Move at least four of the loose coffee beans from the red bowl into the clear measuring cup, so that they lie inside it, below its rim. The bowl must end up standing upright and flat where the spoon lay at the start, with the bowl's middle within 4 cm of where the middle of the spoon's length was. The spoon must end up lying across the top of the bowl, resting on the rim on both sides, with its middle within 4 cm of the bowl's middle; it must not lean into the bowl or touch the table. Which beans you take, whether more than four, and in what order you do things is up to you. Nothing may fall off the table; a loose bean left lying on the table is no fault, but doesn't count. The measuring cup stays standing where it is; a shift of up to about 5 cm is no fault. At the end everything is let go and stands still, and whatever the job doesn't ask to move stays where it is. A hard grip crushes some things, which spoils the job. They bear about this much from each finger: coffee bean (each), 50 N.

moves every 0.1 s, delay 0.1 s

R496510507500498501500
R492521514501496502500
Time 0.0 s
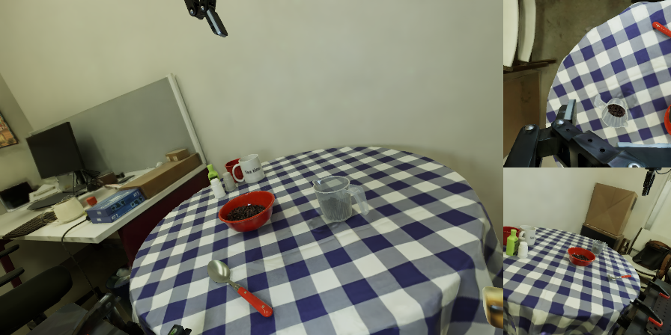C516 R506477349517597482408522532088e404397283

R485537524502492503500
R480549532502489504500
R476557537503487504500
R474560539503486505500
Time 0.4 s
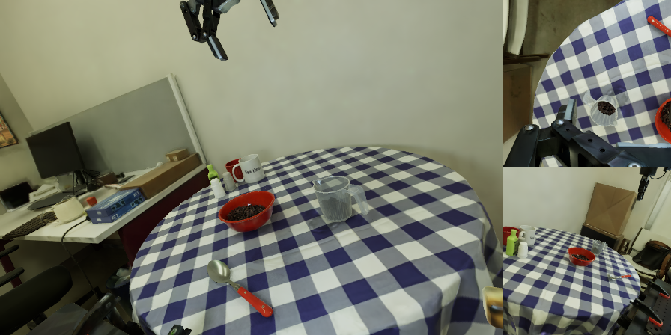C516 R503487356516597484406520527088e406397286

R474561539503486505500
R475560538503486505500
R475560538503486505500
R475559539504486505500
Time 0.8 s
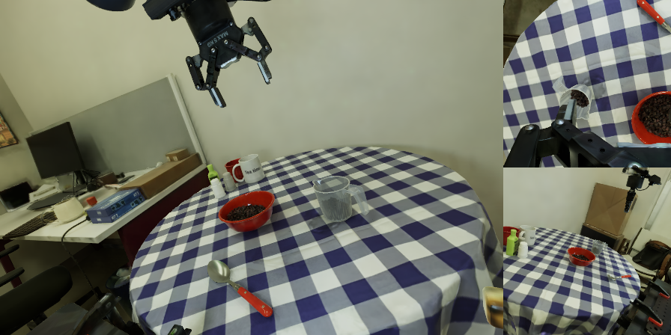C516 R494507369513598488402515513088e411398294

R475559539504486506500
R476559539503486506500
R477560539503486505500
R477560539503486505500
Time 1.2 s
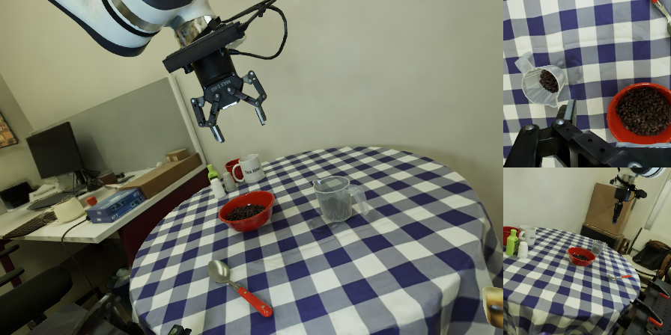C516 R487524380509599493400509500088e416401304

R477561540503486505500
R477560540503486505500
R478559541503486505500
R479559543503486505500
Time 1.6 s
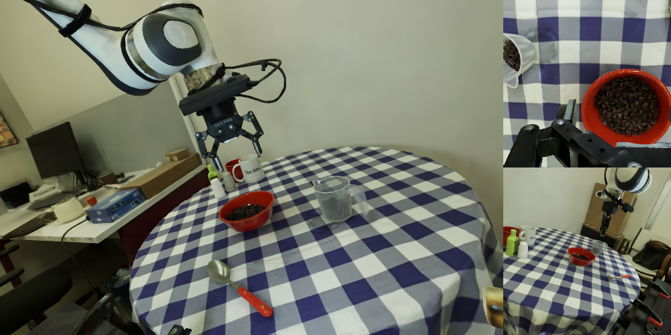C516 R479542391505600496401505487088e421406316

R482554540503488505500
R485549538503489504500
R490538530503491503500
R494528524502493503500
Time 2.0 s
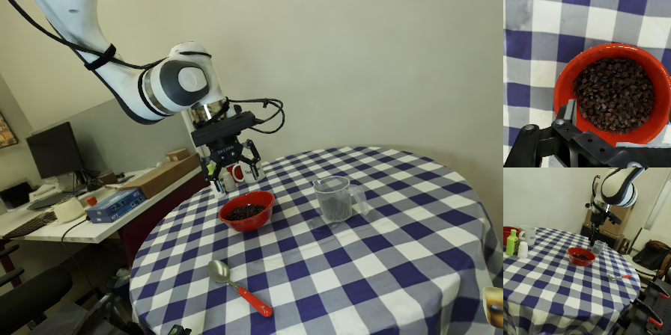C516 R473558400502600498403501476088e426413327

R498515516502495502500
R501506511502497501500
R502500508
R502498505
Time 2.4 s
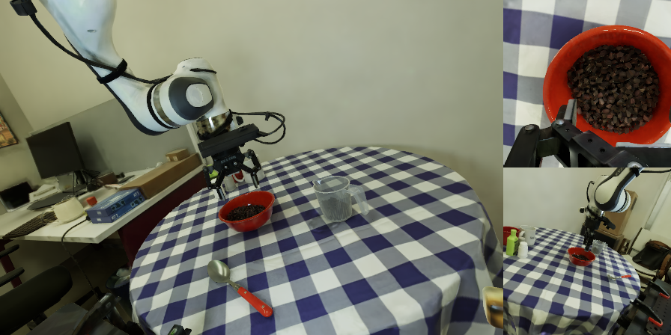C516 R472562403501600498404500473088e428416331

R501498504
R501499503
R500499503
hold
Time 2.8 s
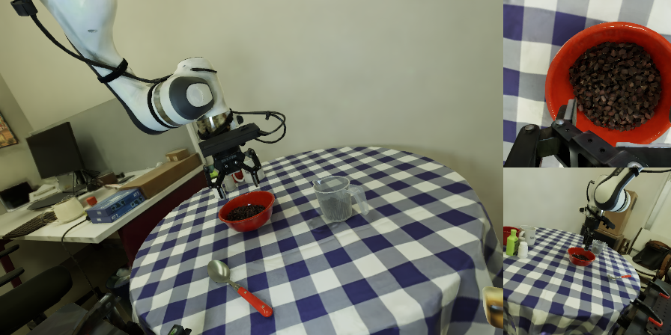C516 R472561404501600499404500473088e428416331

hold
hold
hold
hold
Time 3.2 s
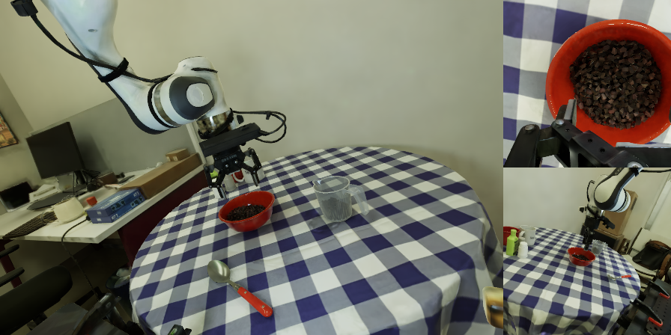C516 R472561404500600500404500472088e428416331

R501504501500506500460
R501508502500512500460
R502515504500520500460
R503520506499527500470
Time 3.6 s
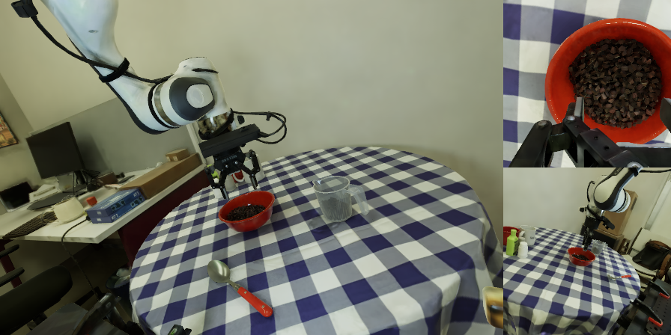C516 R472562405499600501402500479065e429417332

R504524508499532499480
R505526509498534499490
R504525509498533498500
R505523509498531498500
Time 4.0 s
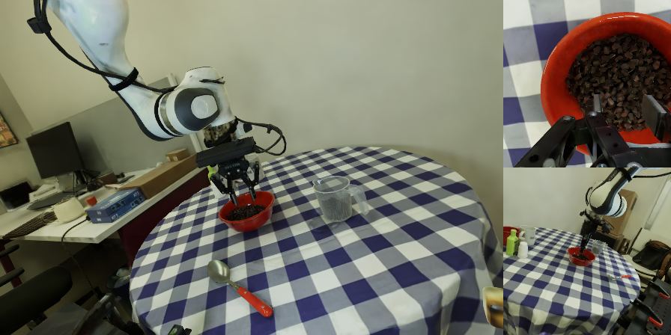C516 R473569407498600501400498510045e430421337

R505519507499524498500
R504516506499519498500
R504515504499512498500
R504515502499508498500
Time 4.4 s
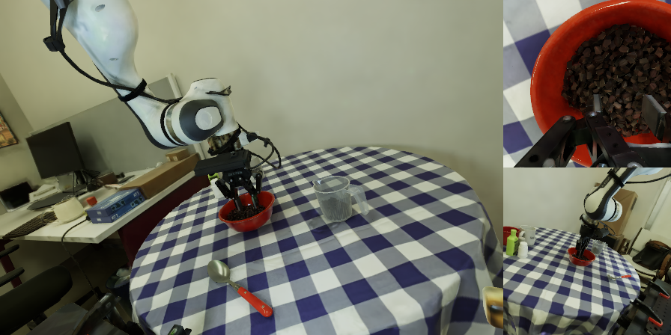C516 R473574408498600501404498527045e430425341

R503514501498505498500
R503512500498504498500
R502508501499503498500
R502505501499503498500
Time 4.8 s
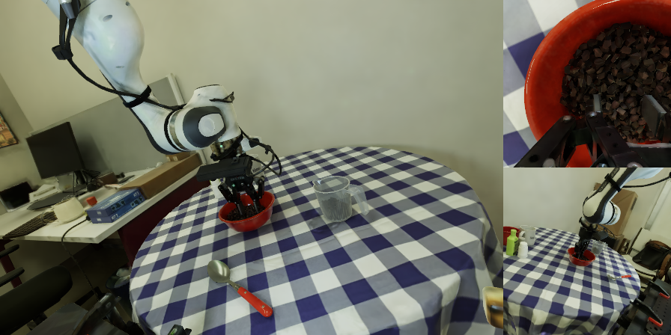C516 R473578408498600501405498530045e431427343

R502502500499503498500
R502501500499503498500
R501500500499503498500
R501500500499503498460
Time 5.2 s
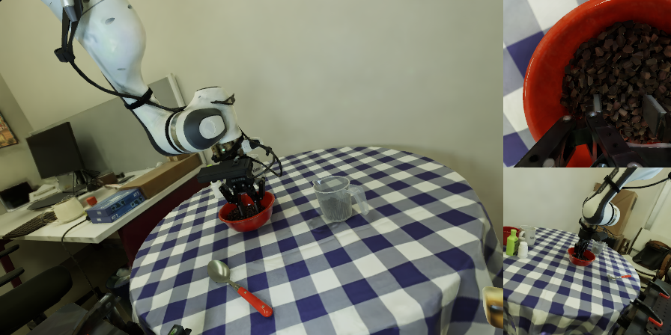C516 R474578409499600501405498531045e431428343

R501500500499502499460
R501500499499501499460
R501501499499501499470
R501501499499500500480
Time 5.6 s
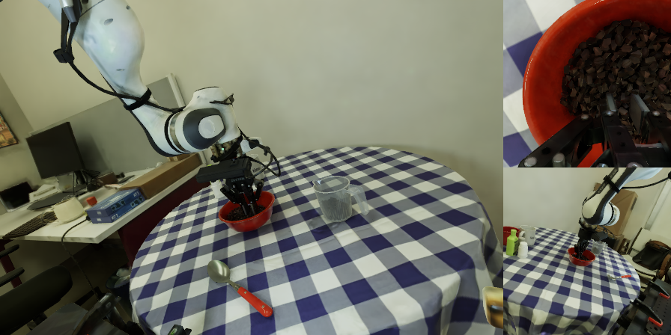C516 R474578409500600500405500533014e430428344

R500500499499500500486
R500500499499500500487
R500500499499500500487
R500486499
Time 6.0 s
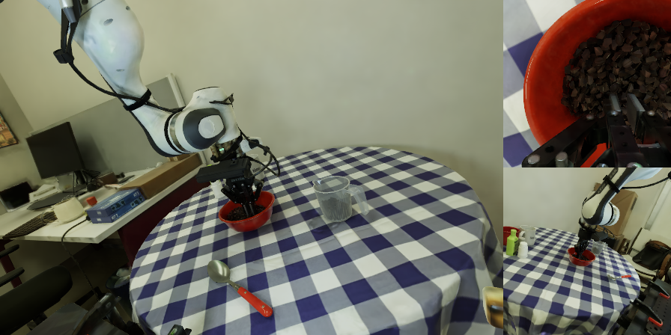C516 R474578409500600500406500533014e429428344

R500472499
R500450498
R499431497
R515432488
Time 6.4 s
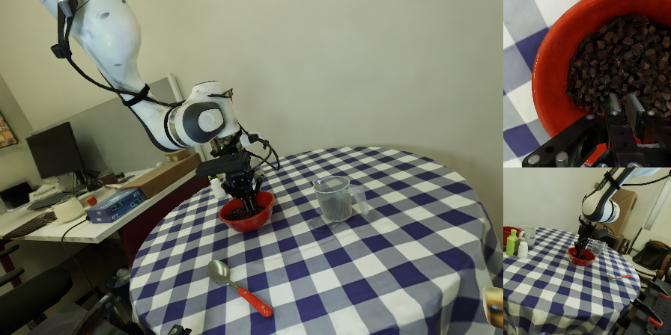C516 R475573410501600500406501533014e428426342

R531440477
R548461466
R559479460
R565491460500497502490
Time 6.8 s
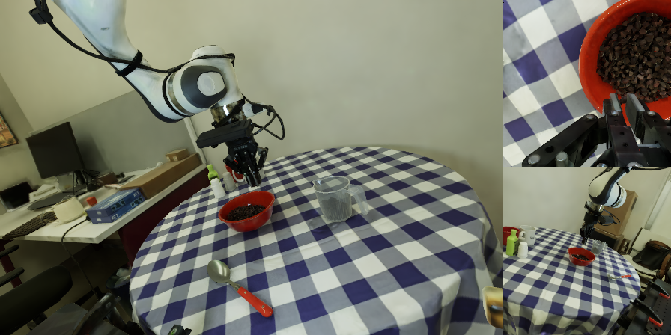C516 R488557405502600500407501536014e429418334

R567495463500496502490
R567497468500496502490
R567498472500496502490
R562499477501496502490
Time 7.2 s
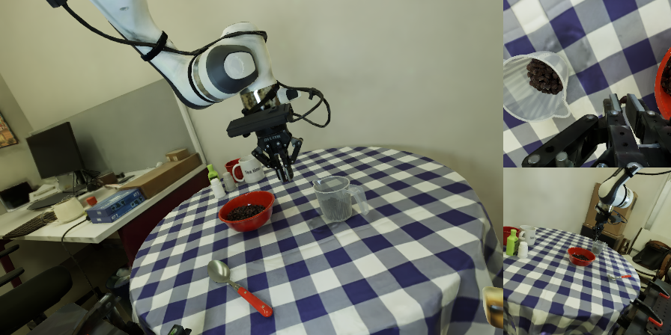C516 R509555392502600499406502535014e436420330

R557500480501497502490
R543501487501497502490
R531501492501497502490
R516501498501497503490
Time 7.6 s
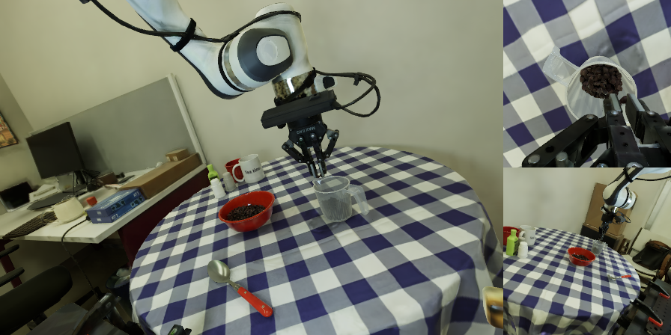C516 R523555386502600498406503535014e442423329

R506500502502497503490
R501499503502497503490
R499499503502497502490
R498499502502497502490
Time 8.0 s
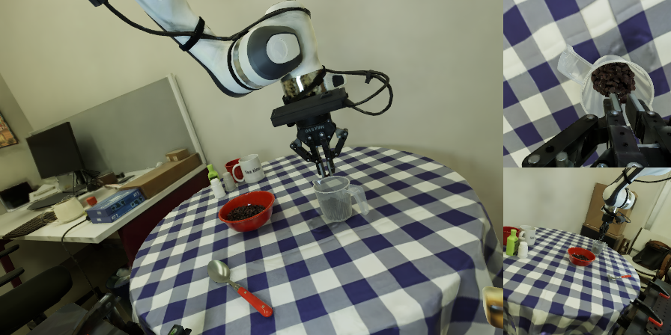C516 R527555385502600498406502535014e444425329

R498499502502497502490
R498499501502498502490
hold
hold
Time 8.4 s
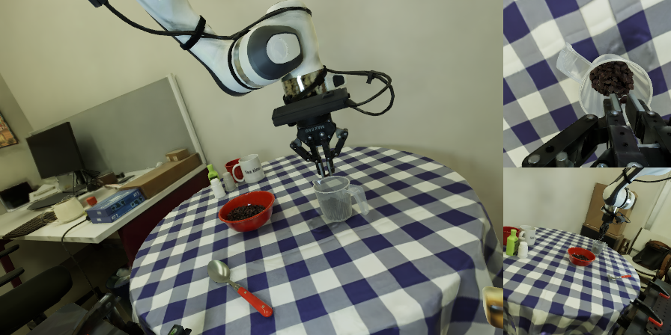C516 R526555386501600500406501533013e444425329

hold
hold
hold
hold
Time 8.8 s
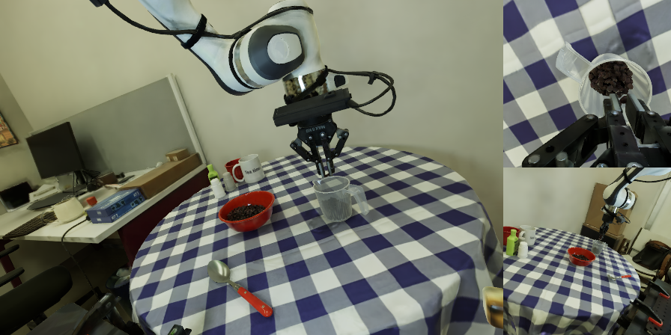C516 R526555386500600500405500533013e445425329

R500510500
R500522500
R501535500
R503544501
R505541502
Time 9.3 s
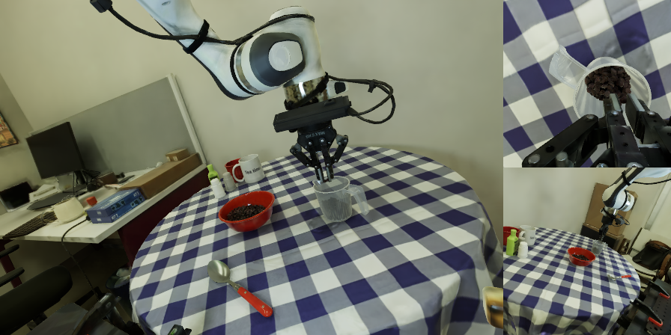C516 R525561385498600500406498533013e446427330

R507535503
R508522504
R508512505
R507505504
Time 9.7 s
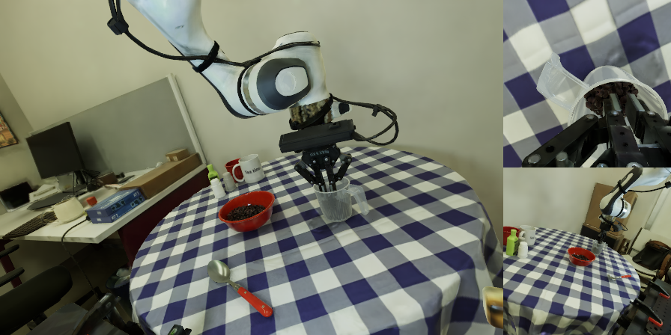C516 R525570385498600499406498533013e449432332

R506502504
R505502503501500498514
R504503502500500498510
R503504502500500498510
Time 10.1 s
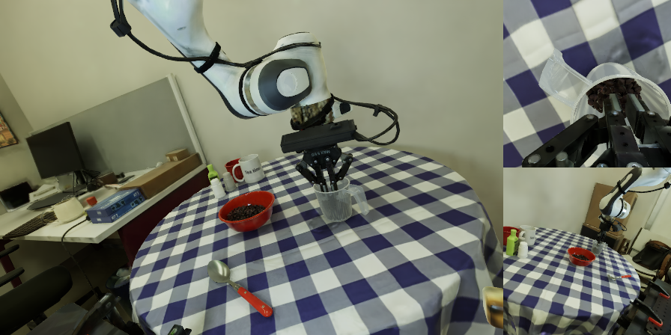C516 R526569386499600500406499533018e449432332

R502504501
R501503501
hold
hold
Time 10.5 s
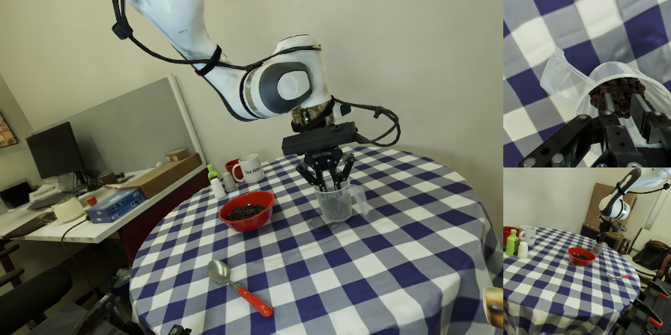C516 R526571386500600500406500533023e450433333

hold
hold
hold
R501499498
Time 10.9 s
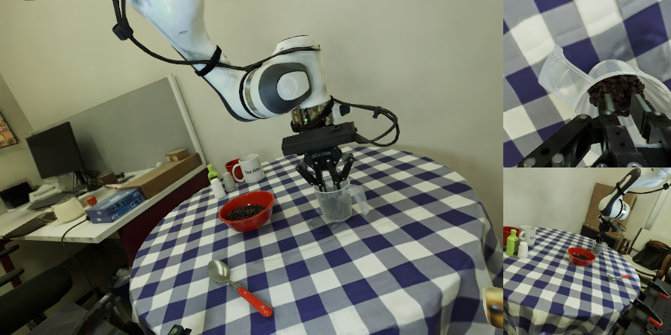C516 R526570387500600500405500533023e450433333

R501499497
R501499497
R501499498
hold
hold
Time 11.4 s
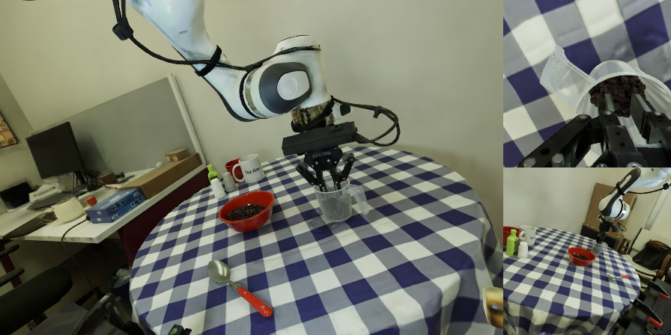C516 R527570386500600500405500533023e449433333

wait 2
R499487499
R499474499
R499461499
R497451498
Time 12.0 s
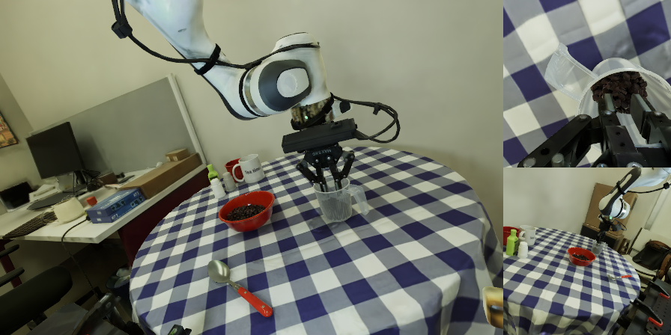C516 R527568387501600500406501533023e449432333

R491449498500501502500
R485451498500503502500
R469466501500513502500
R454479504499522502500
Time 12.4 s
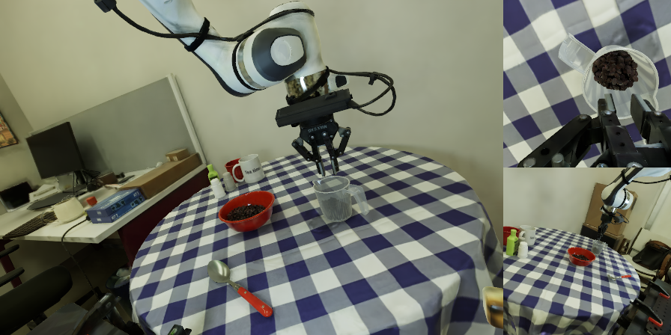C516 R527553389501600501407501537023e444425330

R439492508499530502521
R430498510499534502521
R428500512500536501518
R429499511501538500509
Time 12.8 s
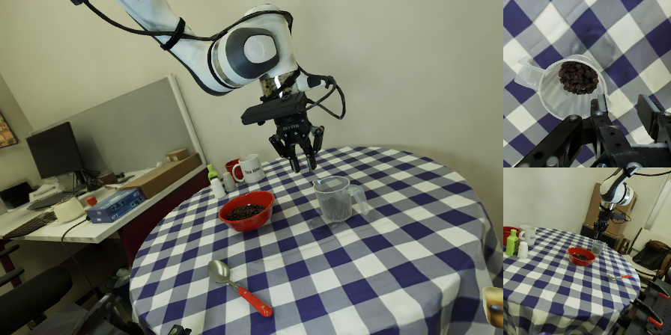C516 R510552394500600498423501564045e436420331

R431499511502539500500
R432498510502539500500
R435501509502538501500
R439504509502537501500
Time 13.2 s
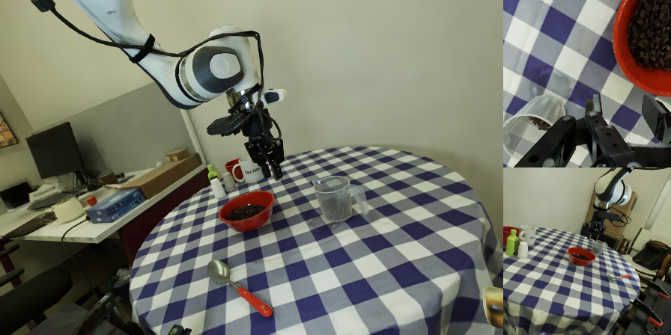C516 R491554400501600498453503588045e427417333

R444513508503529501500
R449521507502522501500
R460522503502514501500
R471521502502510501500
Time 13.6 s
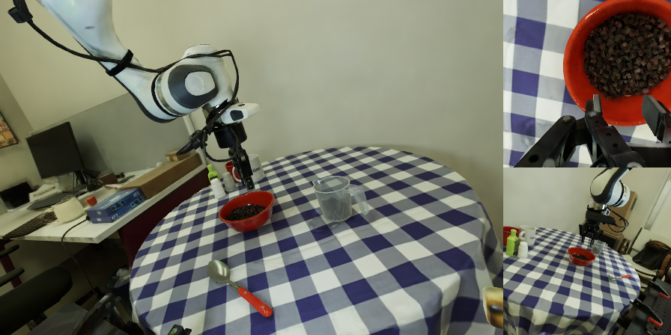C516 R477557403500600498474502597045e421416335

R484514500502506500500
R492509499501504501500
R496504499501503501500
R497502500
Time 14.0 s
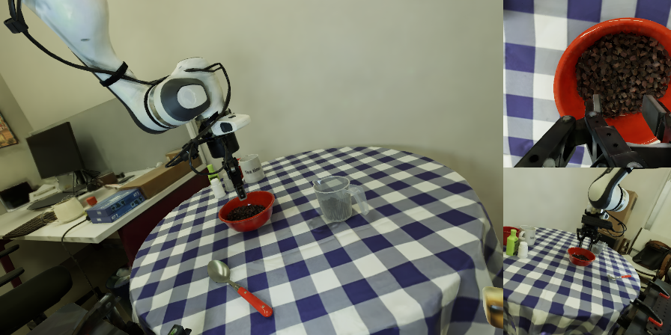C516 R472561404501600499480502598045e419417337

R497502500
R497502500
R497502500
R497502500
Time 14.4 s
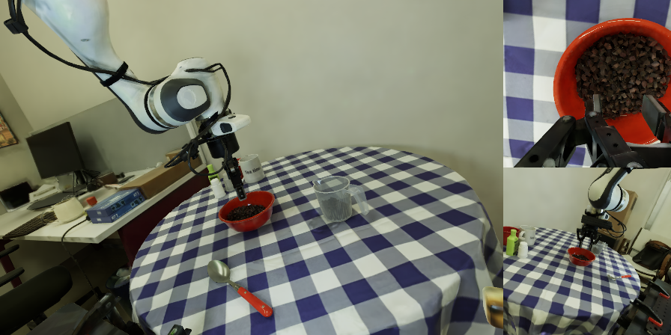C516 R472561404500600499481501598045e419417337

R498501500
R498501500
hold
hold
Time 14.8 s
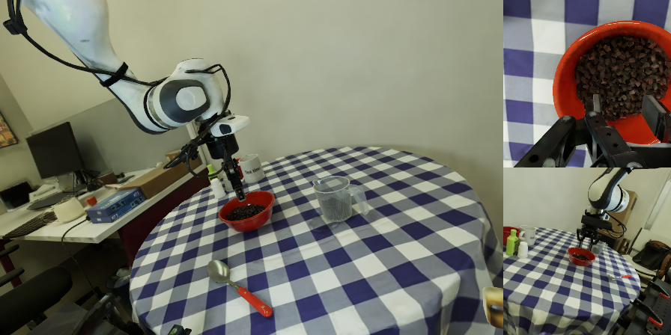C516 R472562404500600499482501598045e419417337

hold
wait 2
R499513499
R496526499
R495536499
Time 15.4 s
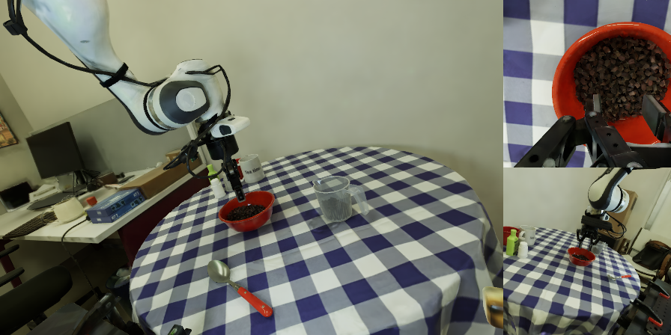C516 R471564404500600500482500598045e420418338

R495541499
R497536500
R500529502
R502520504
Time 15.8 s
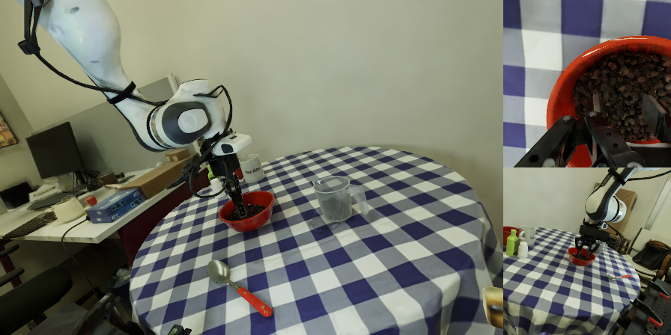C516 R469573402500600500482500598045e421422342

R504514506
R504508506
R504504506
R503502505
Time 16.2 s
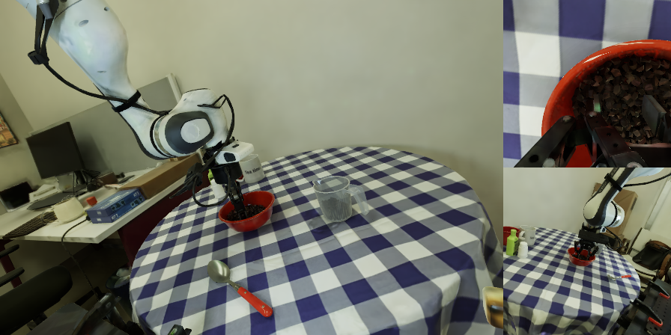C516 R469578402500600499482501598045e422425344

R502501505
R502501505
R502501504
R502502503
R501502502
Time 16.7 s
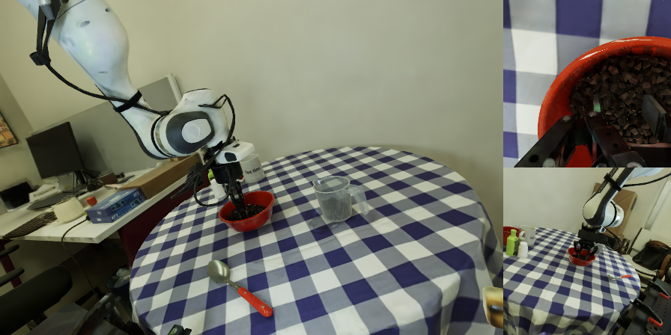C516 R469578403500600500482500598045e423425344

hold
hold
hold
hold
